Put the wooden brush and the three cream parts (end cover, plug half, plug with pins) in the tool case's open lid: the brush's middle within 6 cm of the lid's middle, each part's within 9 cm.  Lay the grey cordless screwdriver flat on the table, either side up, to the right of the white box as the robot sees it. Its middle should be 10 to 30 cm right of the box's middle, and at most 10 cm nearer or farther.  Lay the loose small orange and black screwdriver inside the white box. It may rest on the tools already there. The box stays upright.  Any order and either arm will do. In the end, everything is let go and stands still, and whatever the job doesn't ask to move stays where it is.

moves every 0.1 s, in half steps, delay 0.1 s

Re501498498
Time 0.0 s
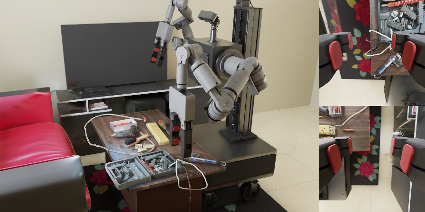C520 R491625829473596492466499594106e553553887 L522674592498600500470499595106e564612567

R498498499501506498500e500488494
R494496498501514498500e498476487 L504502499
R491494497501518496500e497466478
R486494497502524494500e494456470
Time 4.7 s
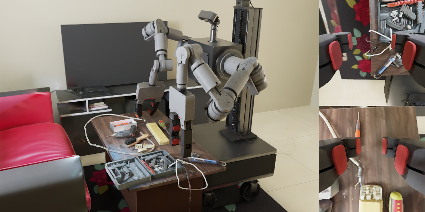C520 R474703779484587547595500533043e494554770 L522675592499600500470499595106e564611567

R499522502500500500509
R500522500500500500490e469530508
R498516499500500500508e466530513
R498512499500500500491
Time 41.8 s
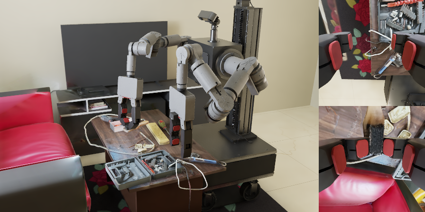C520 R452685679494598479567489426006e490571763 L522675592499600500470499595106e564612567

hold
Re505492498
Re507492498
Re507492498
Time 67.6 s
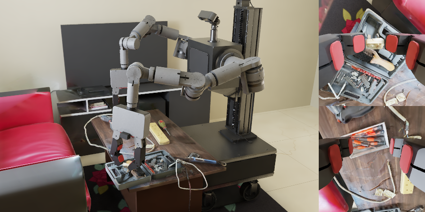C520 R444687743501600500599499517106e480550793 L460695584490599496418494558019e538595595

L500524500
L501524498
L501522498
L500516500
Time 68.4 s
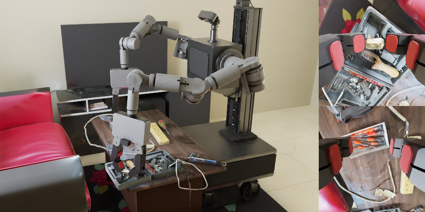C520 R444687743501600500599499517106e480550793 L461702582490599496418494557019e539601595

L500496500500500500540
L500496500500500500535
L500496500500500500506
L500494500500500500505
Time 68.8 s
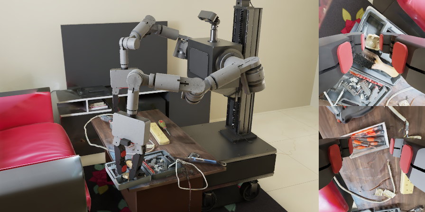C520 R444687743501600500599499517106e480550793 L461702582490599496418494557054e539601596

L500492500500500500511
L502486501500500500506
L502482501500500500509
L500464500500500500535
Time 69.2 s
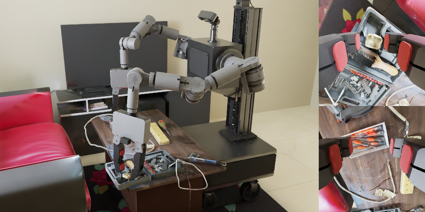C520 R444687743501600500599499517106e480550793 L461699583490599496419494558068e538599596

L498448499500500500537e493468514
L501452498500500500509e492470516
L500460500
L500480500
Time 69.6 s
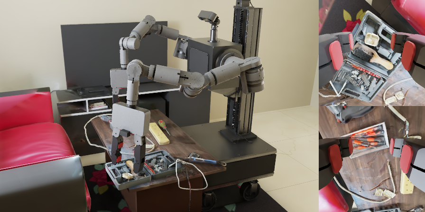C520 R444687743501600500599499517106e480550793 L461689583490599496418494557106e537595597

L500494500
hold
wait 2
L498504525501508498500e497498509
L494508593501534496500e486502533
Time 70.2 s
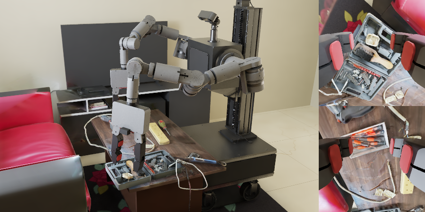C520 R444687743501600500599499517106e480550793 L461688583490599496419494558106e537593599

L496512675505566493500e477510558
L515516741506592489500e471508587
L542516772505604487500e472506602
L572514766507606486500e478504607
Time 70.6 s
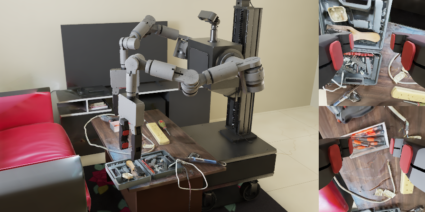C520 R444687743501600500599499517106e480550793 L462691622495600502459496591106e533595611

L592510739507600488500e486504599
L590504681506580489500e494504576
L563502608503550492500e499500551
L524500539501518498500e499500521
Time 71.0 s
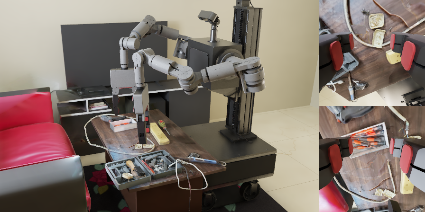C520 R444687743501600500599499517106e480550793 L479693667507600506522493597106e530596628

L506500506
hold
hold
hold
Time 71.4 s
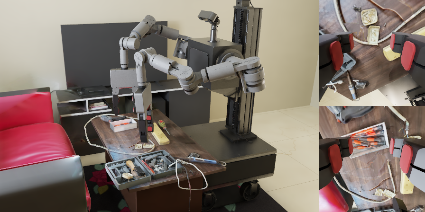C520 R444687743501600500599499517106e480550793 L481693670508600505526493596106e530597630

L500510500
L501520498
L501526498500502500491
L500528500500502500491e502530511
L500526500500502500490e504530512
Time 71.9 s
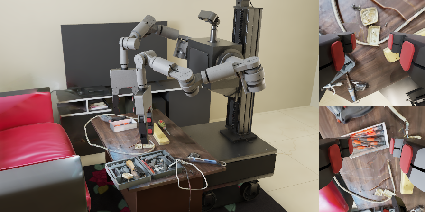C520 R444687743501600500599499517106e480550793 L481697669508600505527493596093e530599630

L499524496498502499495
L500522500
L500522500500500500488
L500524500500500500485
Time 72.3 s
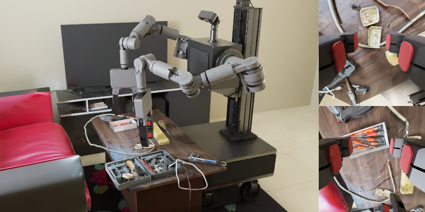C520 R444687743501600500599499517106e480550793 L481702669508600505528493596073e531603631

L500524500
L500522500500500500486e504524501
L501522503500502500495e504524501
L500516500500502500508
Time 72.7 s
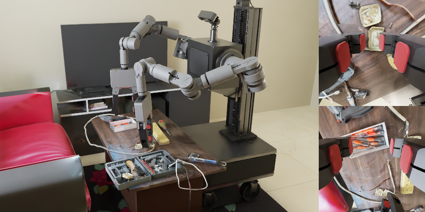C520 R444687743501600500599499517106e480550793 L481707669508600505528493596053e531607631

L500510500502500501491
L500508500500500500509
L500506500500500500493
hold
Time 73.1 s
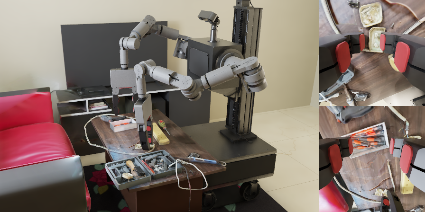C520 R444687743501600500599499517106e480550793 L481709669508600505528493596048e531608631

L500504500
L500504500500500500493
hold
L500504500500500500506
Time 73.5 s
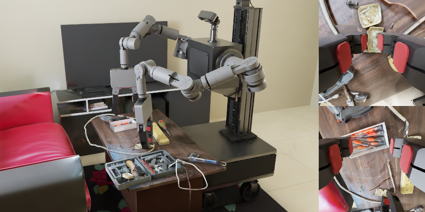C520 R444687743501600500599499517106e480550793 L481709669508600505529493596041e531609631

L500504500
L500504500500500500496
L500506500500500500491
L500506500
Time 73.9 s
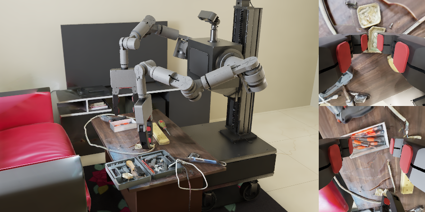C520 R444687743501600500599499517106e480550793 L481710670508600506529492596032e532609631

L500504500500500500493
L504516495498498499488e502514505
L500510500500500500494
L501508498
